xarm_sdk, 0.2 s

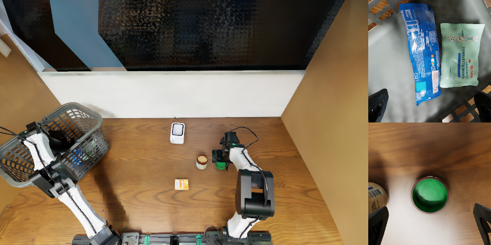R 372 -281 84, 31 -2 -95, -8 -100 0, 96. L 409 581 140, 30 -1 -96, 36 -92 12, 97. Camera -49 -47 916, 64 -1 -77, -2 -100 0
right.set_servo_cartesian([371.8, -280.6, 84.2, -179.9, -18.4, -4.7])
right.set_gripper_position(841)
left.set_servo_cartesian([409.3, 580.5, 140.3, 172.6, -15.6, 23.4])
left.set_gripper_position(843)

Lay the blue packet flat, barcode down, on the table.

right.set_servo_cartesian([372.0, -280.6, 83.9, -179.9, -18.5, -4.7])
right.set_gripper_position(848)
left.set_servo_cartesian([398.6, 590.0, 128.0, 175.0, -12.7, 24.5])
left.set_gripper_position(850)
